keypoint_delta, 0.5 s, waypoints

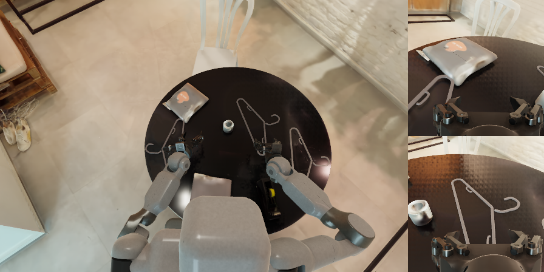R 299 1278 595, -1 66 75, 100 -1 2, 88. L -74 1311 655, 18 52 84, 97 -23 -6, 89. Camera 1389, -1 90 43, 100 1 0

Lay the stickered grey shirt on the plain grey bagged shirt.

R500500500495500500504500500 L496472601466546494460506478
